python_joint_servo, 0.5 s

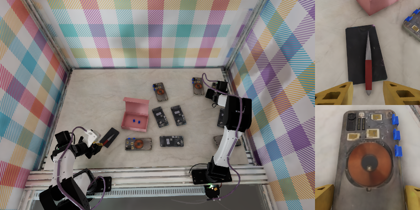R joints -15 122 70 4 6 7, 499 -455 18, 62 -28 -74, -40 -92 1, 72. L joints 26 56 21 -36 42 63, 202 278 65, 49 -50 -71, -71 -71 1, 31. Camera -123 7 965, 51 -6 -86, -8 -100 2
right.servo_j([-0.264, 2.125, 1.225, 0.076, 0.104, 0.119])
right.gripper.move(0.072)
left.servo_j([0.446, 0.983, 0.361, -0.626, 0.735, 1.105])
left.gripper.move(0.031)

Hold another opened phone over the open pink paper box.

right.servo_j([-0.254, 1.886, 1.200, -0.085, 0.067, 0.077])
right.gripper.move(0.055)
left.gripper.move(0.032)
